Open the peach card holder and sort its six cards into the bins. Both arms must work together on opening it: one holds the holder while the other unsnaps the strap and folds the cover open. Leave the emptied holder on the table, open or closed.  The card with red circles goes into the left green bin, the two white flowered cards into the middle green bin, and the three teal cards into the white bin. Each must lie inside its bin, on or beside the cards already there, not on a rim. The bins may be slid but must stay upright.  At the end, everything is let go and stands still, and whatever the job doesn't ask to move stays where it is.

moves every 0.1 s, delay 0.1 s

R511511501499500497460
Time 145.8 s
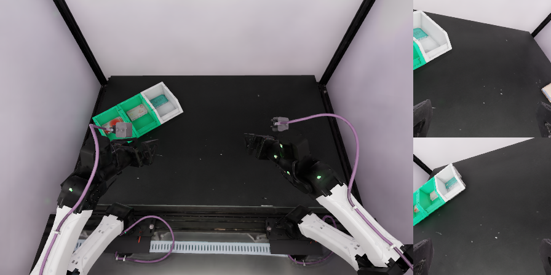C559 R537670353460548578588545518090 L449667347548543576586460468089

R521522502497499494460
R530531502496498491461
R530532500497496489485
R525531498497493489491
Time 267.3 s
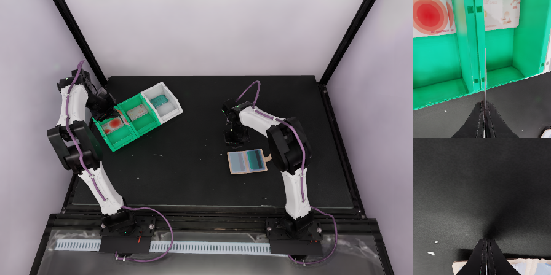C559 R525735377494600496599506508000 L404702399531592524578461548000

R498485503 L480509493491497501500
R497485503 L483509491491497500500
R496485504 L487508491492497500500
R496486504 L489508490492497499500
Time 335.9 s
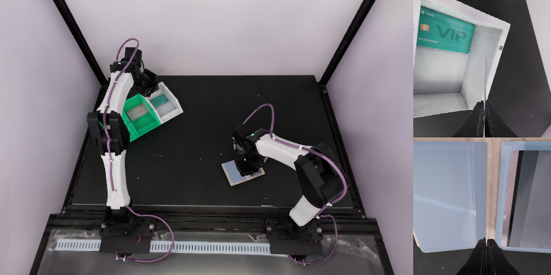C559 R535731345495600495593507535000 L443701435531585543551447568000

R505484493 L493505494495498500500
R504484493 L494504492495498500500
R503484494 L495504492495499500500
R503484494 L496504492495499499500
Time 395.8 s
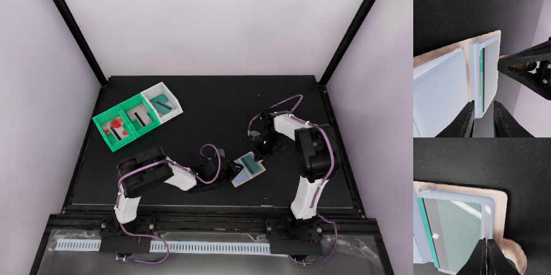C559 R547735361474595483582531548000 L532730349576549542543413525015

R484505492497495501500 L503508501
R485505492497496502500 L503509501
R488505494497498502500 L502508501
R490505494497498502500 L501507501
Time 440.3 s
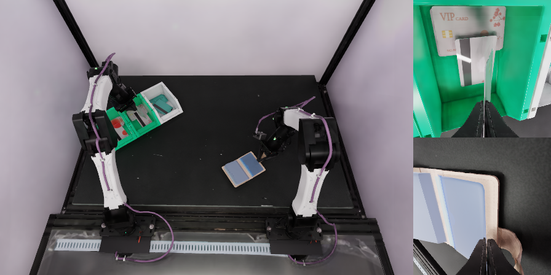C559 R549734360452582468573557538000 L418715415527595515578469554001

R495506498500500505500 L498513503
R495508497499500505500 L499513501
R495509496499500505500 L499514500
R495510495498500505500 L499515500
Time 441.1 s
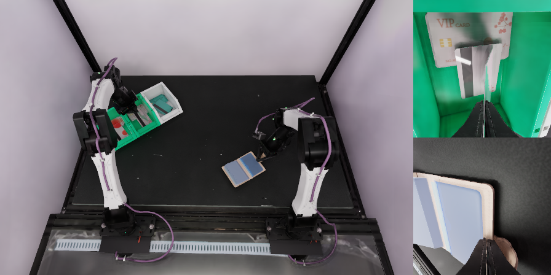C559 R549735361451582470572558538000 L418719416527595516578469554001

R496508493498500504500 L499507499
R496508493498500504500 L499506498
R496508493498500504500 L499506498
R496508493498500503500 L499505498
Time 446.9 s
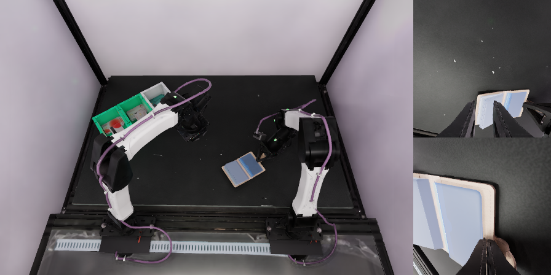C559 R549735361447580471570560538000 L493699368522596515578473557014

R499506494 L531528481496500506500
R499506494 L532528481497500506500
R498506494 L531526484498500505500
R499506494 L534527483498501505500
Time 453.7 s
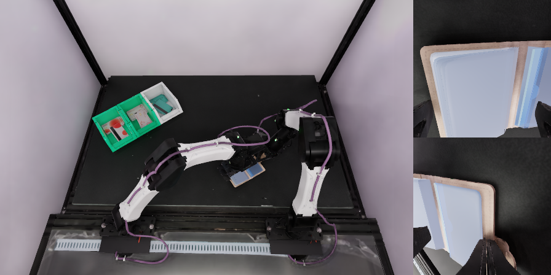C559 R549735361445578471570562536000 L527733347512599507586487549088

R500509499499497497500 L501507500
R500509499499497497500 L501508500
R500510499499497497500 L501510500
R500510499499497497500 L504509501
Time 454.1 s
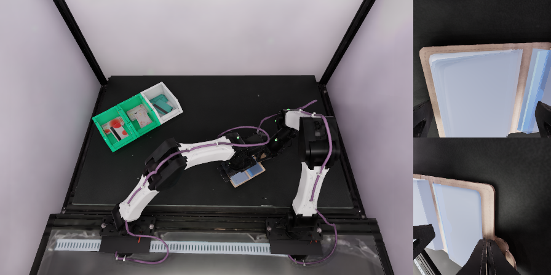C559 R549735361445578471569563536000 L527733347512599507586487549088

R500510499499497497500 L507508503
R500510499499497496500 L510507505
R501510499499497496500 L512507506
R501510499499497496500 L513504507
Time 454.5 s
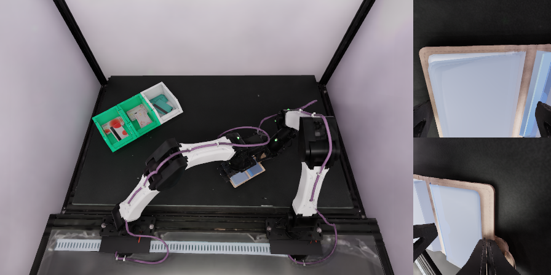C559 R549735361445578470569563536000 L527734347510599506586489549088

R501510499499497496500 L514501507502500497500
R501510499499497496500 L515497507503500495500
R501510499499497496500 L515493507504500493500
R501510499499497496500 L514493508504500493500
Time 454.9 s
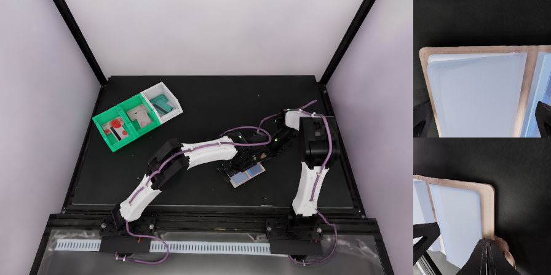C559 R549735361445578470569563536000 L527734347508600505586490549088

R501510499499497496500 L514490508504500492500
R501510499499497496500 L514487508504500491500
R500510499499497496500 L515486508505500491500
R501510499499497496500 L515483507505500490500
R501510499499497496500 L515480507505500490500
R501510499499497496500 L515478508505500490500
R501510499499497496500 L515479508505500490500
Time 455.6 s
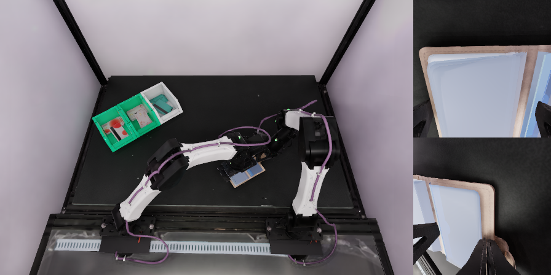C559 R549735361444578470569563536000 L527734347509599505586489549088

R501510499499497496500 L515479508505500490500
R501510499499497496500 L515479507505500490500
R501510499499497496500 L515479508505500491500
R501510499499497496500 L515479508505500491500
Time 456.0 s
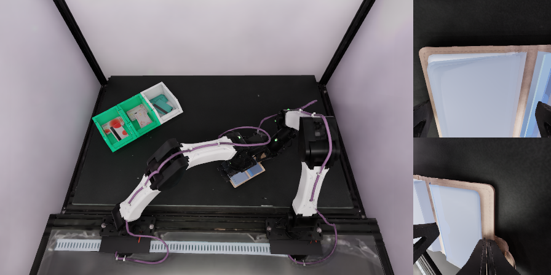C559 R549735361444578470569563536000 L527734347510599506586489549088

R501510499499497496500 L515480508505500491500
R501510499499497496500 L514480507505500491500
R501510499499497496500 L514482507504500492500
R501510499499497496500 L513487507504500493500
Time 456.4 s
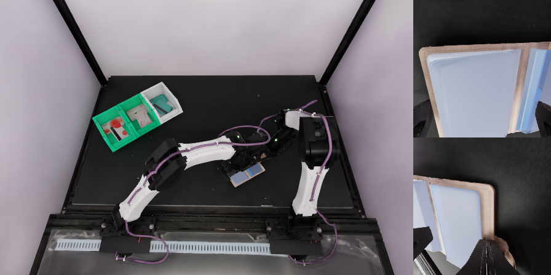C559 R548735361444578470569563535000 L529730348515598508585482549089

R501510499500497496500 L506496504501500497500
R501509499500497496500 L497505498
R501509499500497496500 L489508495497500507500
R501509499500497496500 L487509493496500507500
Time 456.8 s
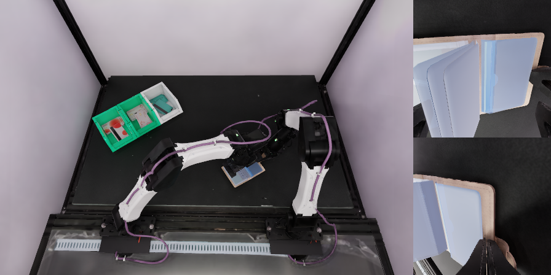C559 R548735361444577470569563535000 L534726350524596513583472548089

R501510499500497496500 L487510493496500508500
R501509499500497496500 L486512493496500508500
R501509499500497496500 L488511493497500507500
R501509499499497496500 L492511496498500505500
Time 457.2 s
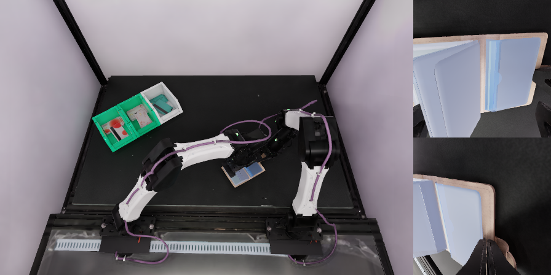C559 R548735361444577470569563535000 L532726349521597511584476548089

R501509499500497496500 L495510498498500503500
R501509499500497496500 L497508499
R501510499500497496500 L498505500
R501510499500497496500 L500502499
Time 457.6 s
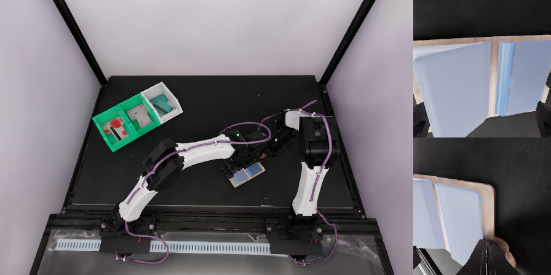C559 R548735361444577470569563535000 L531728349518598510585480549089

R501509499500497496500
R501509499499497496500
R501509499499497496500
R501509499500497496500
R501510499500497496500 L496504497498500503500
R501509499500497496500 L491506495497500506500
R501510499500497496500 L489509493495500508500
R501509499500497496500 L488510493495500509500
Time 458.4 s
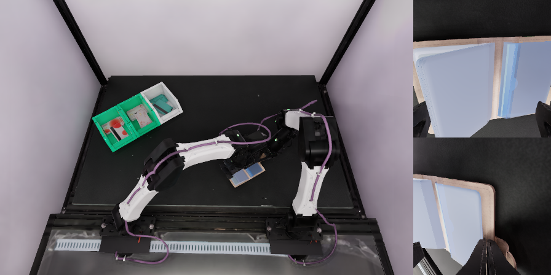C559 R548735361444577470569563535000 L529730348514599508586484549089

R501509499500497496500 L493507495496500507500
R501509499500497496500 L497505497498500504500
R501509499500497496500 L499504499
R501509499500497496500 L500505500
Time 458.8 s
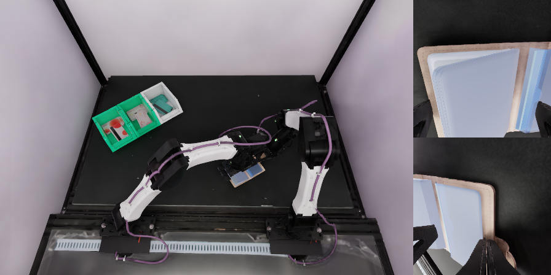C559 R548735361444577470569563535000 L527733347509599505586490549089

R501509499500497496500 L500507500499500501500
R501509499500497496500 L500510500
R501509499500497496500 L500510500
R501509499500497496500 L501510500
R501509499500497496500 L501510500
R501509499500497496500 L501510500
R501509499500497496500 L501510500
R501509499500497496500 L501510500
R501509499500497496500 L501509500
R501510498500497496500 L501507500
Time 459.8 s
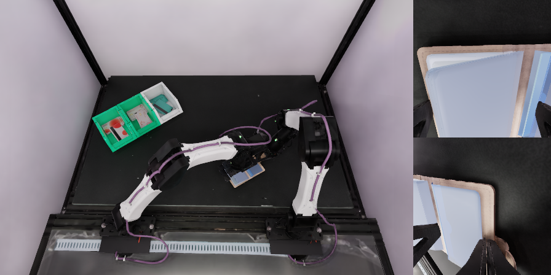C559 R548735361444577470569564535000 L527734347508600505587491549089

R502510498500497495500 L502504500
R502510498500497495500 L502504500
R502510498499497495500 L502504500
R502510498499497495500 L502504500
R502510498499497495500 L501504500
R502510498500497495500 L501504501
R502510499500497495500 L501504501
R502510499500497495500 L502504500
R502510498500497495500 L502504500
R502510498499497495500 L502504500
R502508499499497495500 L501502501
R502505499499497495500 L502499500
R502503500500497495500 L502498500
R502501501500497495500 L502496500
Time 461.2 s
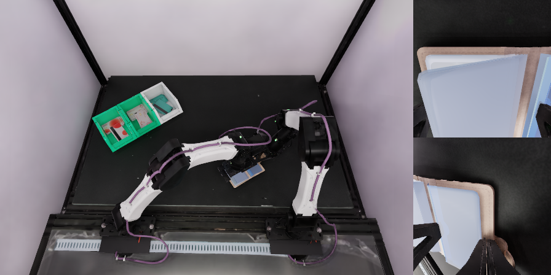C559 R548735361444577470569564535000 L527734347508600505587491549089

R502502501500497495500 L502497501
R502502501500497495500 L502499501
R502502501500497495500 L502499501
R502502501500497495500 L502499501
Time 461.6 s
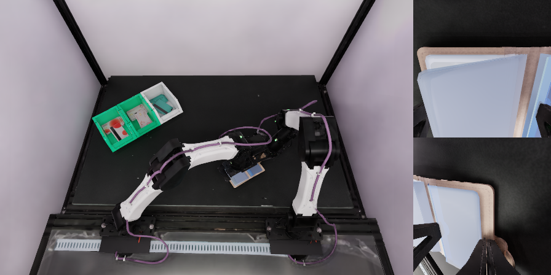C559 R548735361444577470569564535000 L527734347507600504587492549089

R502502501500497495500 L502499501
R502502501500497495500 L502499501
R502502501500497495500 L503499501
R502502501500497495500 L502499500
R502502501500497495500 L502499500
R502502501500497495500 L502499501
R502502501500498496500 L502499501
R502502501 L502499501
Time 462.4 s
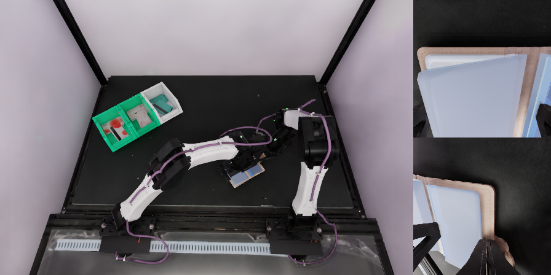C559 R548735361447579469569562537000 L527734347507600504587492549089

R502501501 L502499501
R501501501 L502499501
L502499501
L499498499
L496498498
L495495497
L493492496
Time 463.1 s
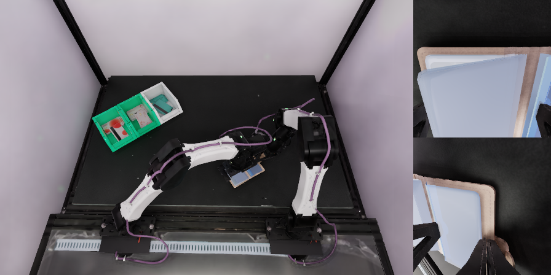C559 R548735361447579468570561537000 L527734347507600504587491549089

R501495502 L494488497
R501488503 L494484497
R506484504 L495483498
R509480505502500499500 L496482498
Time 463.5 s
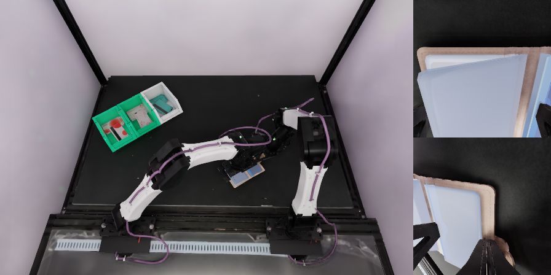C559 R549735361450580468571560538000 L527734347508600505587491549089

R510478504501501499500 L497481498
R507479501 L497481498
R507478501 L497482499
R507477501501502502500 L495485498
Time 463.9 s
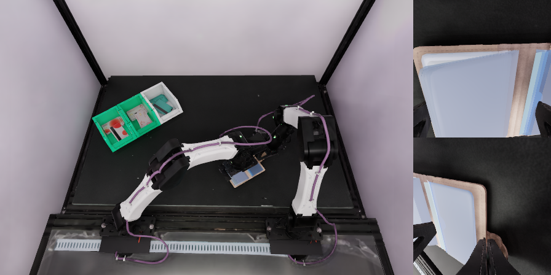C559 R551734362453582468573557539000 L528733347509599505586489549089

R507476502502502503500 L495487498
R507475502502502503500 L495489497499500503500
R507473502503501503500 L495490498498500503500
R506473502503501503500 L495490497498500503500
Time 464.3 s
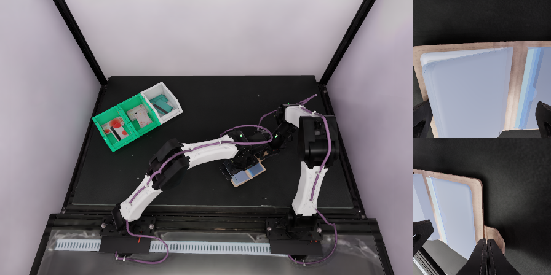C559 R553733363454583467574556538000 L529733348510599506586489549089

R504475501503501503500 L493490497498499503500
R502476501503501504500 L493489496
R501477501503501504500 L492489496
R500477502503501504500 L492489496
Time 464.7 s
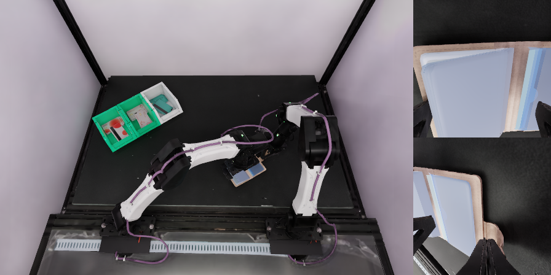C559 R554733363455583467574555538000 L530733348509599505587489549089

R500477502503502504500 L492489496
R500479502504502504500 L493489497
R498483501503501504500 L494490497
R496490500502501504500 L497491498
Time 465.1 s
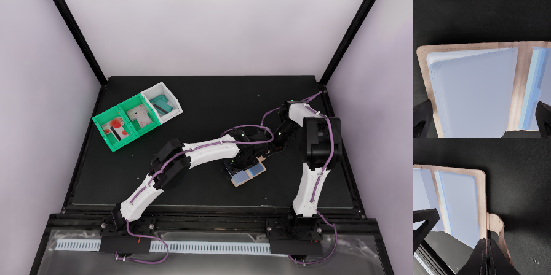C559 R555727363454584470574554539000 L528732347507600504587492549089

R495498499500500503500 L498492499
R496502499 L500492500
R498503500 L502492501
R499503500 L503492501
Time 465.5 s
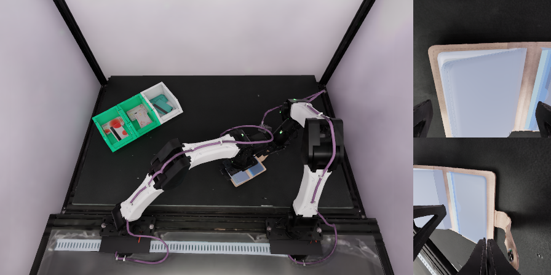C559 R554726364452583471573556540000 L527732347506600503587494549089

R500503499 L502493501
R500503499 L502494501
R500503499 L502496501
R500503499
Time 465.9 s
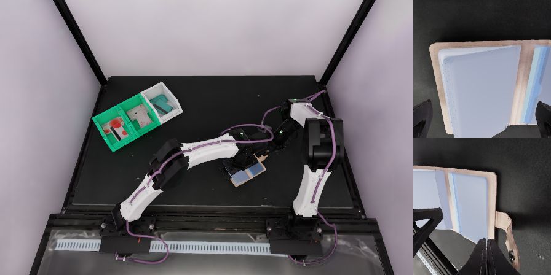C559 R554726364452583471572556540000 L528730347507600504587491549089

R501503500 L501502500
R501503499 L500503500
R501503499 L500503500
R500503499 L500503500
R500503499 L499503500
R500503499 L499502500
R501503500 L499503500
R501503500 L499503500
R500503499 L500502500
R500502499 L500502500
L500502499
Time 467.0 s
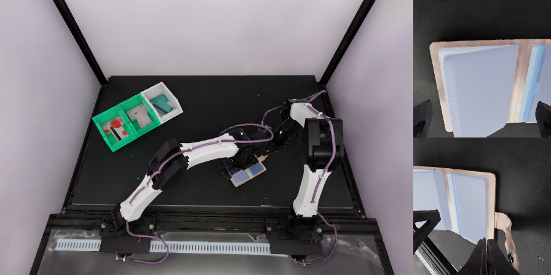C559 R554726364452583471572556540000 L528730347508600504586491550089

L500502500
L499502500
L501503501
L503504502
L504506502
L504509502
L500515500
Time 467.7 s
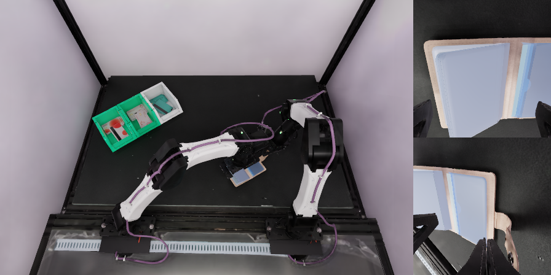C559 R554727364452582471572556539000 L530728348510599505586489549089

L498518499
L498518498
L498518498
L497520499
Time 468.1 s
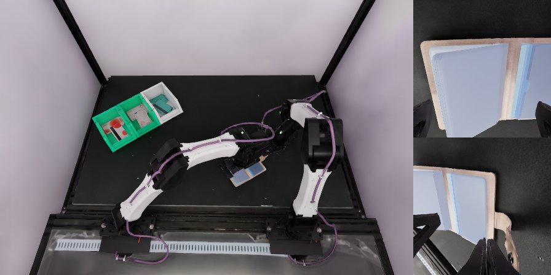C559 R554727364452582471572556539000 L530729348510599505586489549089

L497522499
L497522499
L497521498499501503500
L497519498
L496518498
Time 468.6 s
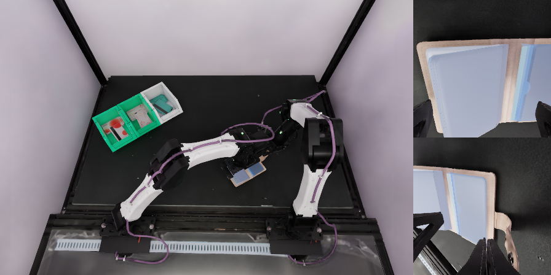C559 R554727364452582471572556539000 L530730348510599505586489549089

L496518498
L496518498499500503500
L497515498
L498510499
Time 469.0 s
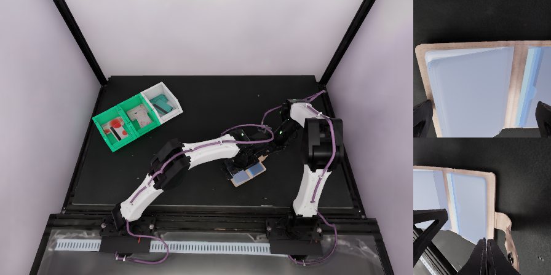C559 R554727364452582471572556539000 L529733348508600504586491550089

L499504500
hold
hold
hold
